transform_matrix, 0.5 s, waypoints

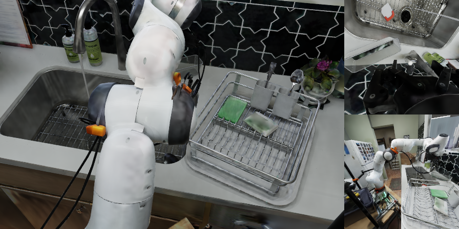R 467 617 206, -20 45 -87, -82 42 40, 88. Camera 1 -210 848, 37 57 -73, 84 -55 0
matrix: -0.541 -0.818 -0.197 0.467 -0.793 0.417 0.445 0.617 -0.282 0.397 -0.873 0.206; gripper: 0.088

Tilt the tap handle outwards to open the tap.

done
